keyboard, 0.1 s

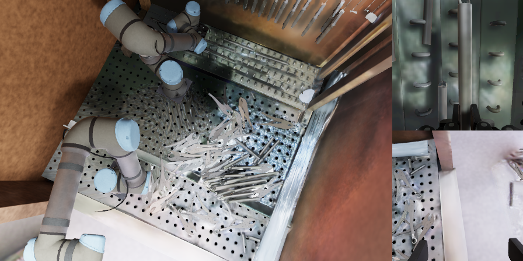R -211 1032 -373, 42 88 -23, -48 0 -88, 87. L -32 1438 822, -4 100 -9, -38 -10 -92, 14. Camera 1586, 0 98 19, 100 0 0

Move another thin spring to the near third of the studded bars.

L> a15 f2 w2 x14
